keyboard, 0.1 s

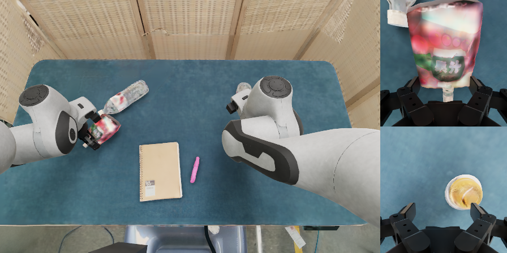R 187 755 271, 0 100 0, 86 0 51, 85. L -374 792 271, 0 100 0, 73 1 -69, 75. Camera 851, 0 93 38, 100 0 0

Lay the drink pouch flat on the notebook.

R> d7 r1 w4 q1 L> r9 x40
